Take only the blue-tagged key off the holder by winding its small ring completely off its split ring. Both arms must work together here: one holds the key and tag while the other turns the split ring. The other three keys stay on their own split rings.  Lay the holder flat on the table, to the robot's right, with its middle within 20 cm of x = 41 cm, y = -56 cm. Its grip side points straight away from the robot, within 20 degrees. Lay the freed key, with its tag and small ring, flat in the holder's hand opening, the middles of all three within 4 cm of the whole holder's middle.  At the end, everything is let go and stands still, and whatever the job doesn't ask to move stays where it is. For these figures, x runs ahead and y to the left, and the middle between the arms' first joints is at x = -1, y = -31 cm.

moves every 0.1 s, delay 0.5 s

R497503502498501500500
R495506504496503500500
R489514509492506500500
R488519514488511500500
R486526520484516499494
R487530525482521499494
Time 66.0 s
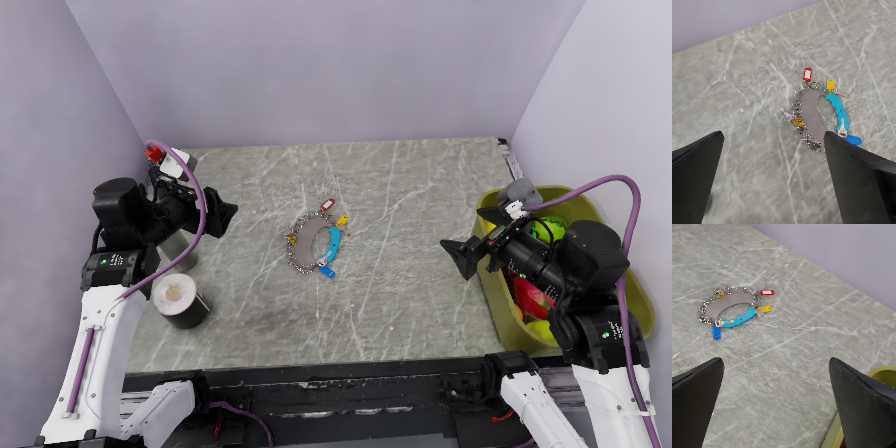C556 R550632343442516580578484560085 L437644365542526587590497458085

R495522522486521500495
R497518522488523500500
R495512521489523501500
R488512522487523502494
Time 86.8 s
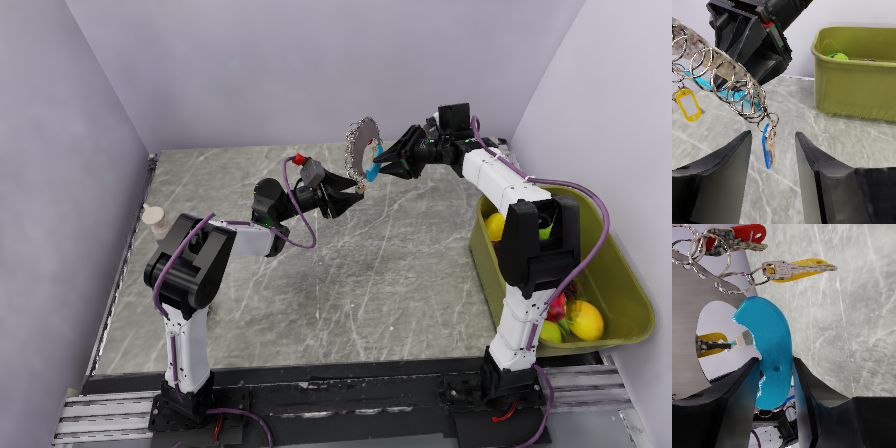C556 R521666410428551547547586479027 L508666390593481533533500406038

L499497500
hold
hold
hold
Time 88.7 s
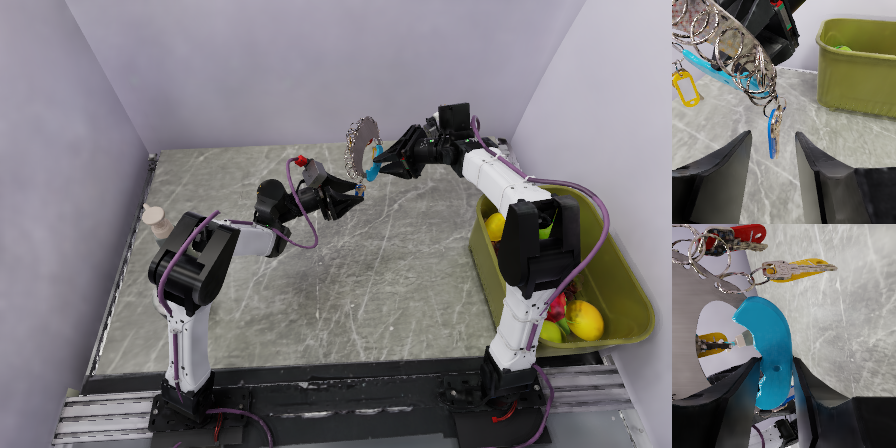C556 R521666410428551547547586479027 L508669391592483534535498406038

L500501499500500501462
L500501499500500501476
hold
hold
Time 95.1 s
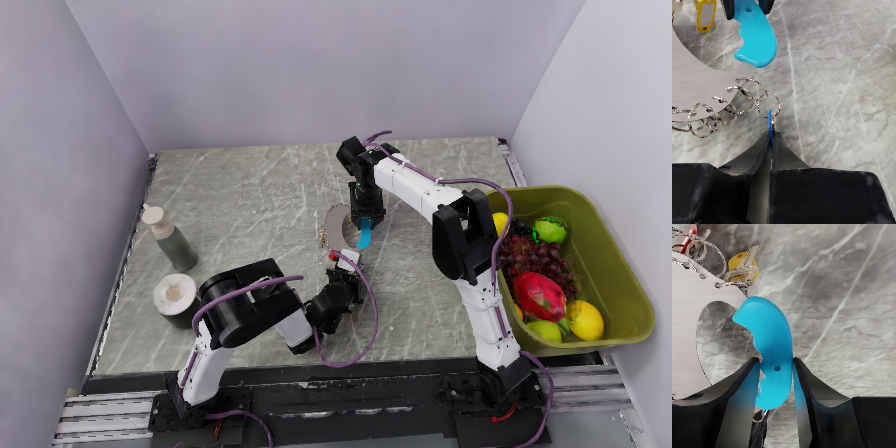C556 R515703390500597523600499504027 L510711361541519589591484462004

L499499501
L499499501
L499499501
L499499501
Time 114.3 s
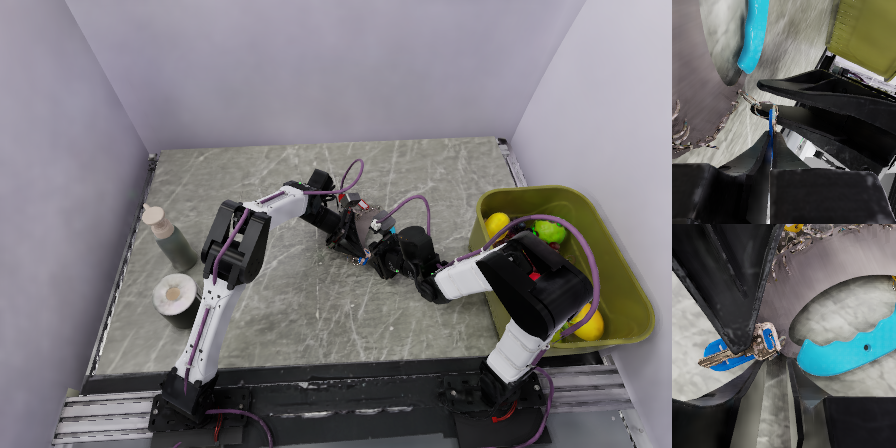C556 R517712372442552563574501567017 L512708369584548473549413497004

hold
L499501500
L499502500
L499502500
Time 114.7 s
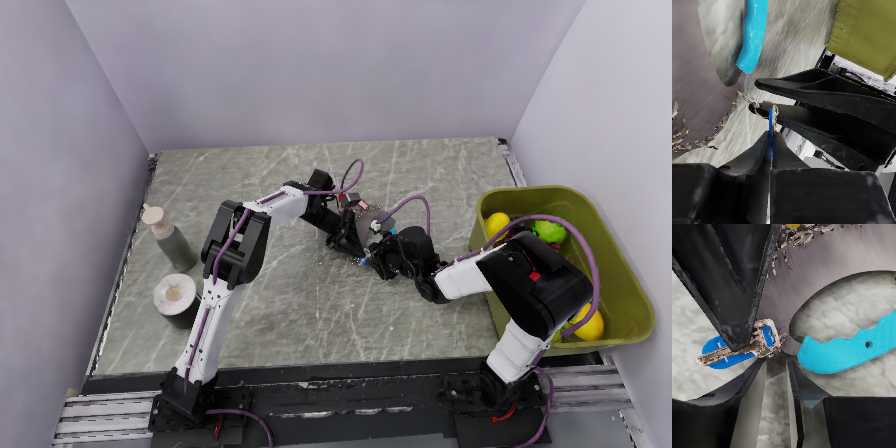C556 R518713371443553563574501567017 L512708369584548473549413497004

R498500502 L498502501
R497501503 L498502501
R496502504500500500491 L498502501
R496503505500500500491 L498502501
R495501506501500501485
R495498506502500501492 L500502501
R495495506 L500502500
R494494506503499502500 L500503500
R494493506503499502500 L500504499
R494494506 L500504499
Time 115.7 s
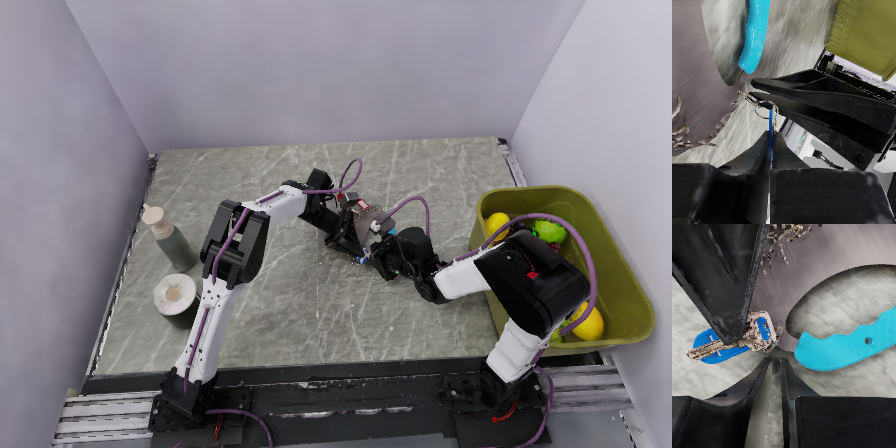C556 R518715371444554562574501567003 L511708370584548473549413497004

R495496504 L500504499
R497498502 L500504499
L500504499
L500503499
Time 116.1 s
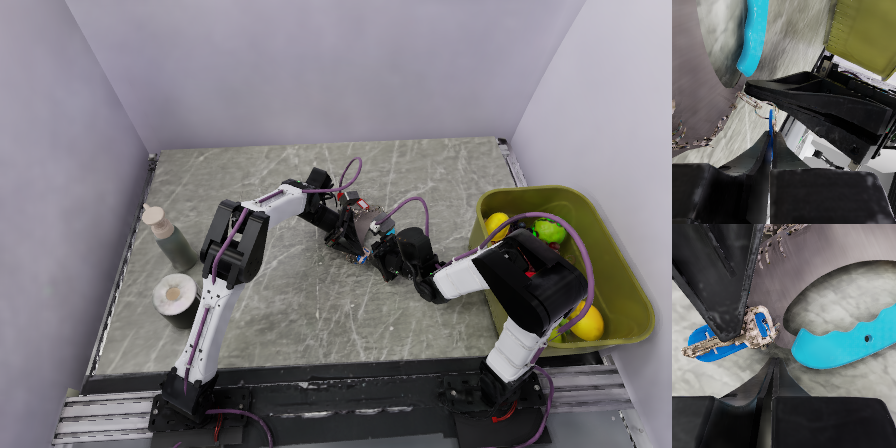C556 R518715372444554563575501567000 L511707370584547474549413497004

L500504499
L500503499
L500503499
L500503499
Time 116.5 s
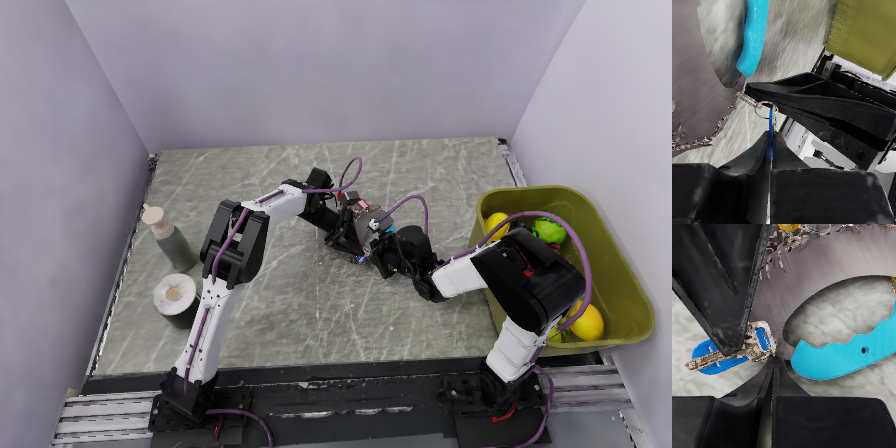C556 R517714373443552564574500567000 L511707370584547474548413497004

L500503499
L500503499
L500503500
hold
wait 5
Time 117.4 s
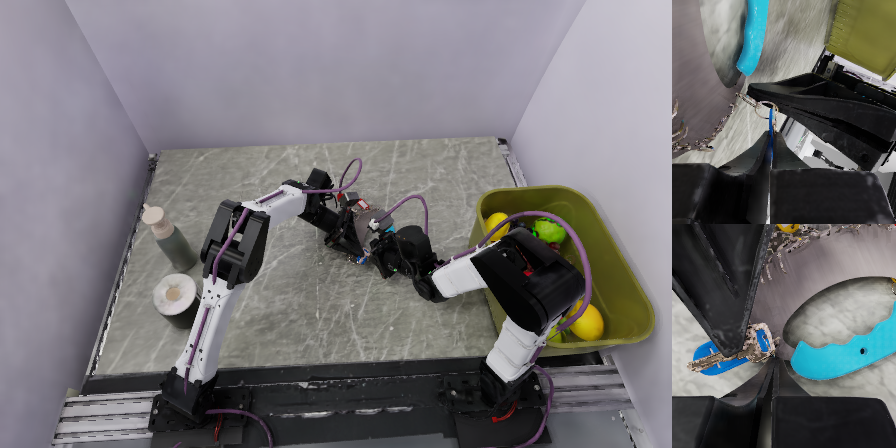C556 R517713373443552564574500567000 L511708370584547473549413498004

hold
hold
hold
hold
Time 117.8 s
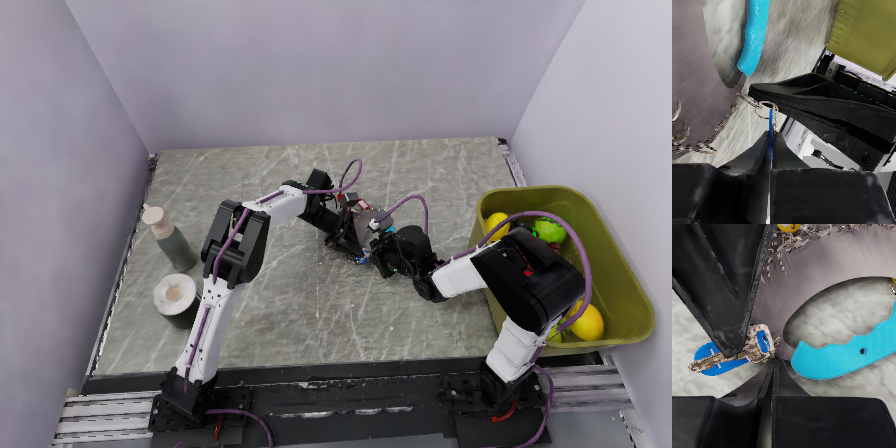C556 R517713373443552564574500567000 L511708370584547473549413498004

hold
hold
hold
hold
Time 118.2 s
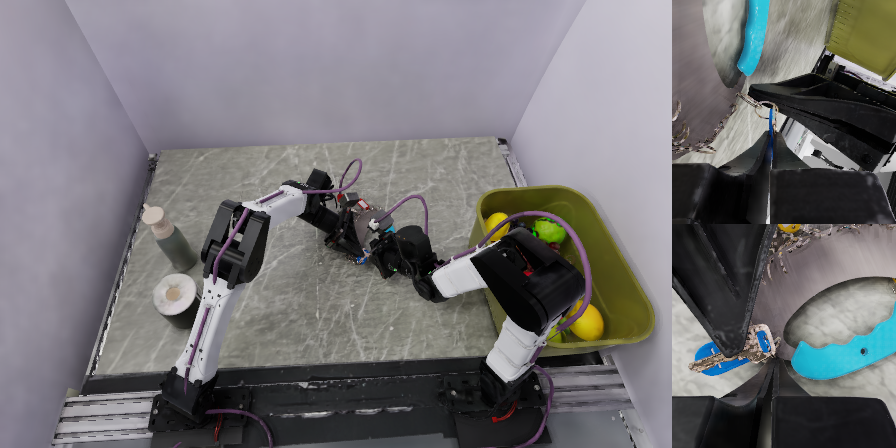C556 R517713373443552563574500567000 L511708370584547473548413498004

R502499497
R503497495
R504496494
R506495493
R504495492502500502516
R502495491504500504516
R500497492506500505514
R497494496509500507500
R496493500508500507500
R496495500505500505500
R496496501503501504500
R496498502502501503500
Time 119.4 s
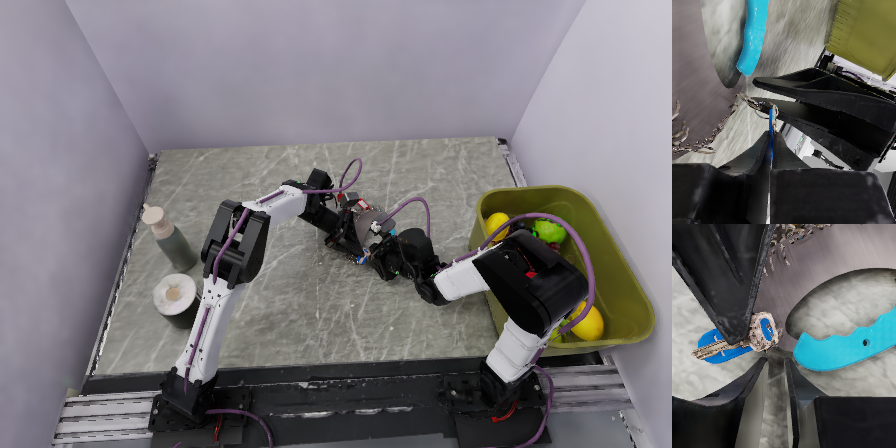C556 R518714371442551564574500567015 L511708370584547473549413498004

R495501502
R495503503
R495501505
R494497507
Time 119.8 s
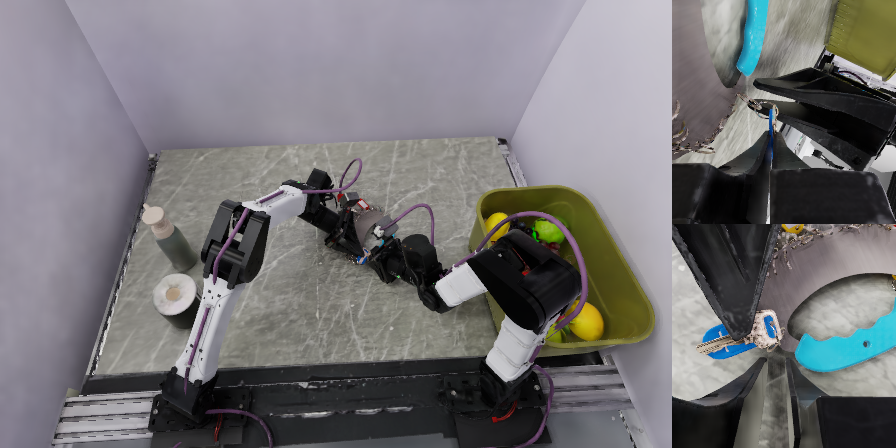C556 R517713371440545566574499567015 L511708370584547473549413498004

R494494507502501503500
R495493506502501503500
R496493505502501503500
R497494504501501502500
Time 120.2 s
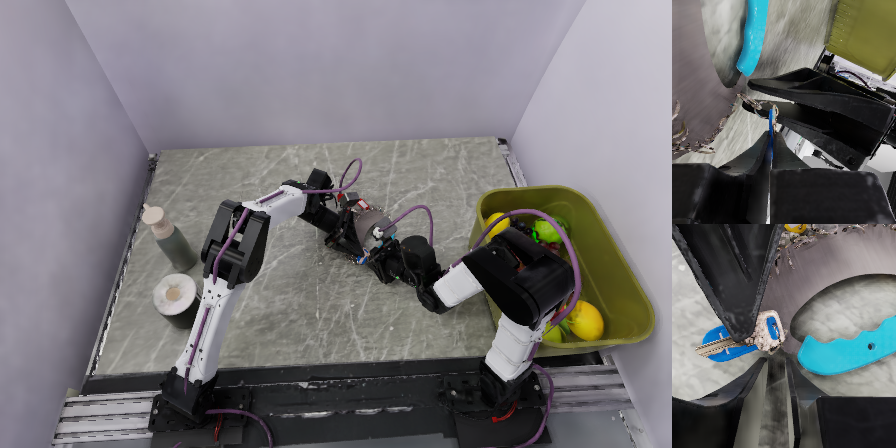C556 R517715371440546566573500568015 L511708370584547473549413498004

R497494504501501502500
R497495504
R498496502
R499498501
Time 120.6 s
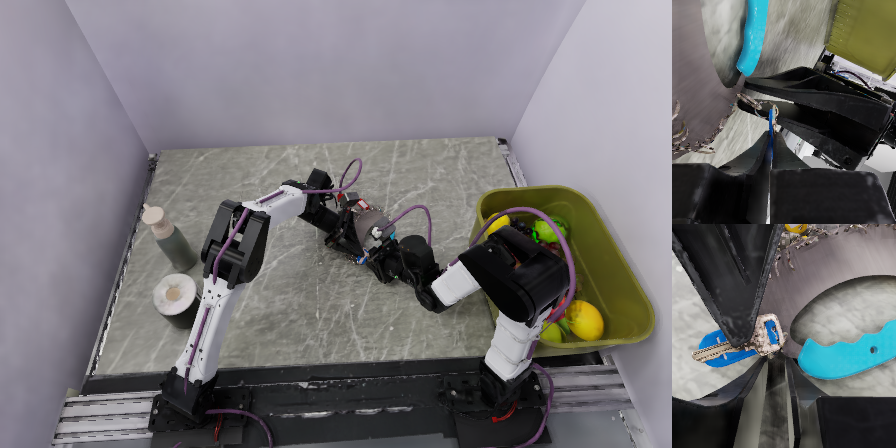C556 R516715372440545566574500568015 L511708370584547473549413498004

hold
hold
hold
R499498502
R499498504
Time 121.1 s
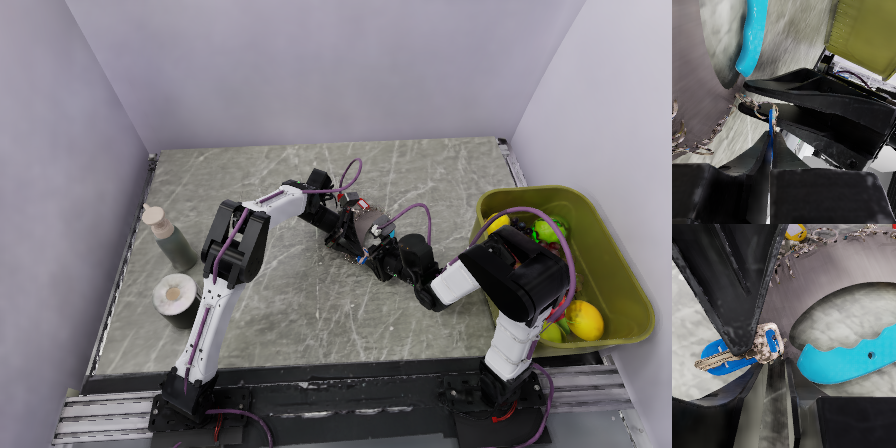C556 R515714373439544566574501568015 L511708370584547473549413498004

R499498504
R499498504
R499498504
R499498503
R499498503
R499498503501500500484
R499498503501500500484
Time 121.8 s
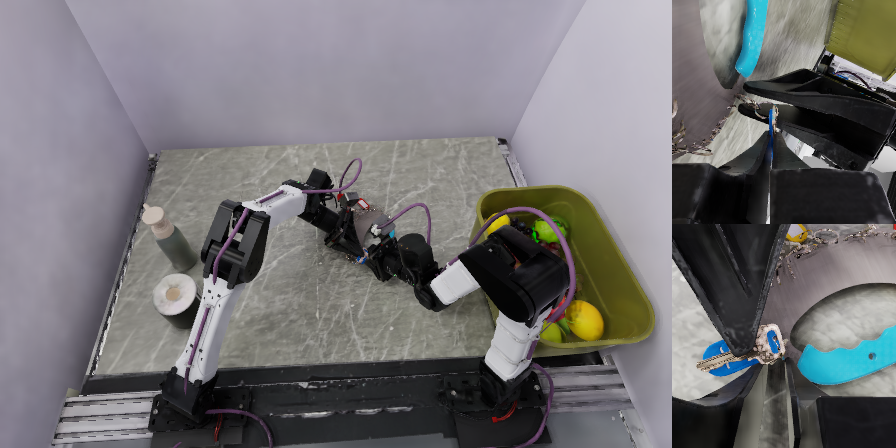C556 R515714373439544566574501567015 L511708370584547473549413498004

R500498503501500500491
R500499502
R500499502
hold
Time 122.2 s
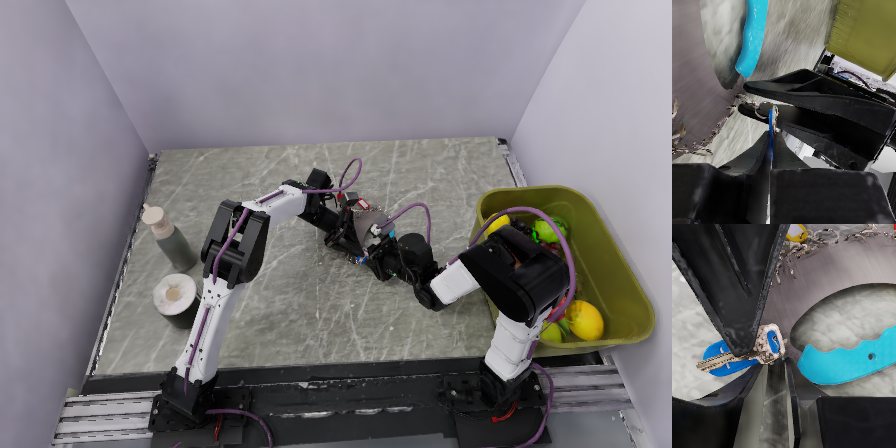C556 R515714373439544566574501567008 L511708370584547473549413498004

hold
hold
hold
hold
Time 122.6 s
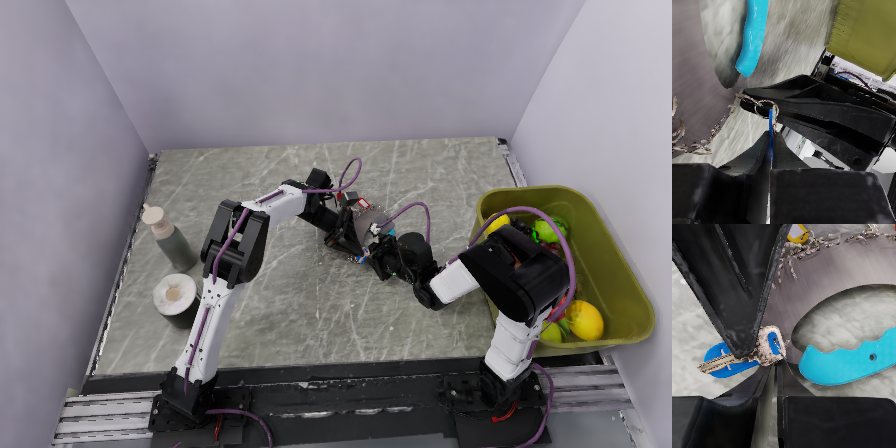C556 R515714373439544566574501568004 L511708370584548474549413497004

hold
hold
hold
hold
